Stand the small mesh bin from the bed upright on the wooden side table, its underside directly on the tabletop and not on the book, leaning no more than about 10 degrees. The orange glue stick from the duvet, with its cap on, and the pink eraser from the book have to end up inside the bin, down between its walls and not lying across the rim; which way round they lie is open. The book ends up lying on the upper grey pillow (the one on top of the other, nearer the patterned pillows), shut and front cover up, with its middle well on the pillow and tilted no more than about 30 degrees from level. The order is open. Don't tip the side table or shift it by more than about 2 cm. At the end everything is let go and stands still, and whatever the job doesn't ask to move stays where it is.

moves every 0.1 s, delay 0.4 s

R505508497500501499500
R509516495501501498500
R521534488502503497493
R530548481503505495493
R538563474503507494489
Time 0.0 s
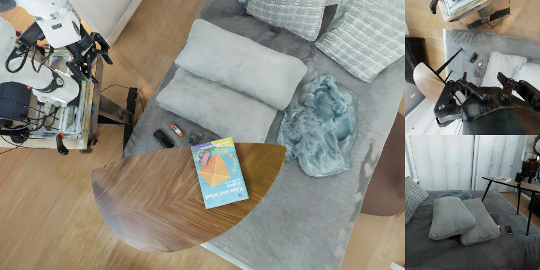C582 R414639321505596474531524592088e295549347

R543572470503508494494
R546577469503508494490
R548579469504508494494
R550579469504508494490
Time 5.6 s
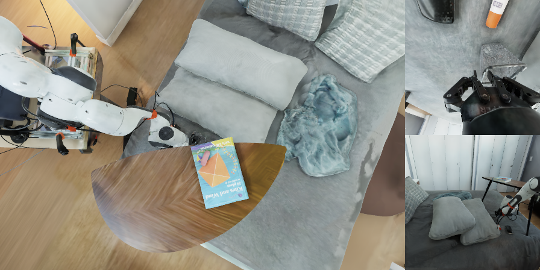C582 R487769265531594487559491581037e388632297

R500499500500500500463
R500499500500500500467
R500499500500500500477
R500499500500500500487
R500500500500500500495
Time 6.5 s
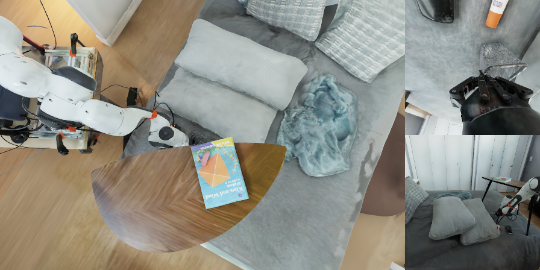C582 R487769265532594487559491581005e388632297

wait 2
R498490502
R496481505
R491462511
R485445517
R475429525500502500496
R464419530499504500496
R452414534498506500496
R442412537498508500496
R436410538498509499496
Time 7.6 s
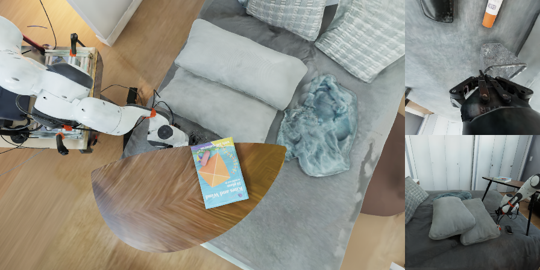C582 R487762266533594488558491581005e388625298

R434409538499510499496
R435406534499510498496
R437404531500510498496
R441402525500510497496
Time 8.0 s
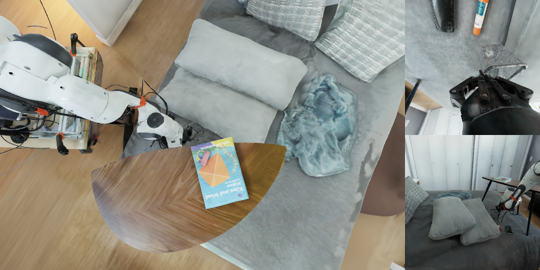C582 R480739276534593485559492580005e386598307

R444401521500511496496
R446401515500511497496
R448402512500511497496
R452402510500510497496
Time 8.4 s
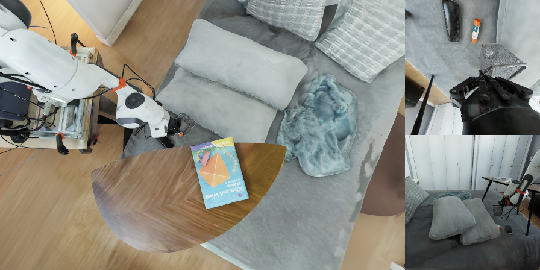C582 R469718283534592481563493578005e378577318

R454402507501510497496
R456403506501509497496
R457404504500509496496
R458405504500508496496
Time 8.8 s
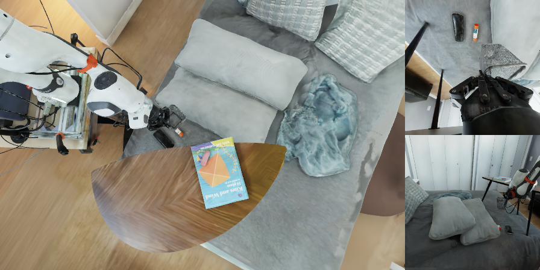C582 R458688285535590476568493573005e356557327

R460407505500508496496
R460409501500508496496
R461411498500508495496
R461420483500508495496
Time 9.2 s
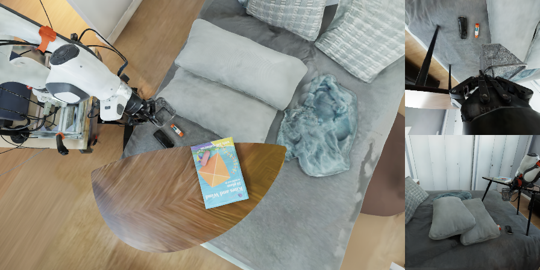C582 R450660284535589472573493568005e331547331

R462427468499509495496
R464447445499509495496
R466465428499509496496
R470487417499508496496
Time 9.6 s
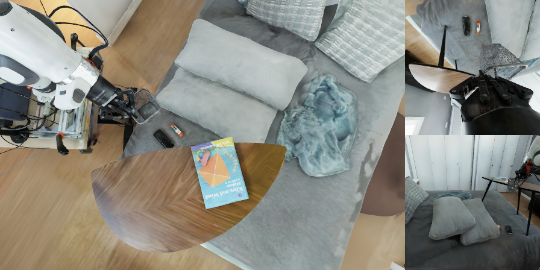C582 R440634282536588468577492563005e310546335

R475502412499507497496
R481510411499506496496
R487515410499506496496
R492519414498506496496
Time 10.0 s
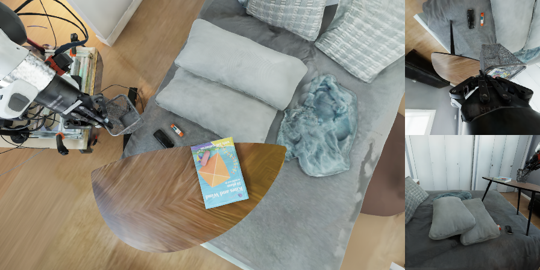C582 R431621267536586464581490558005e300547336

R495521419498505497496
R500520436498504497496
R503518450498503498496
R507510469498502498496
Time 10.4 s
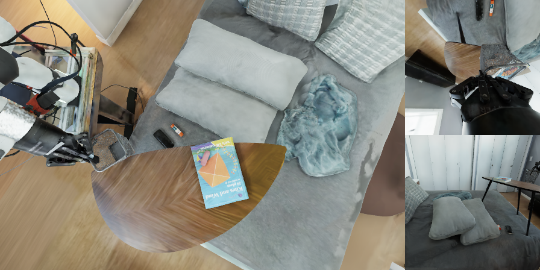C582 R422624240536585462584488552005e305547332

R509503482498501498496
R508497490498500497496
R506495493498500497496
R503495494499501497496
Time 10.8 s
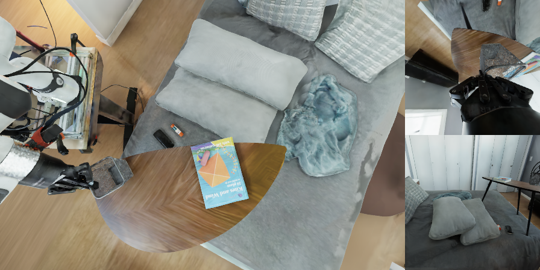C582 R420631224535585460586488550005e314546327

R502496494499501497496
R502497495
R502498497
R502499499
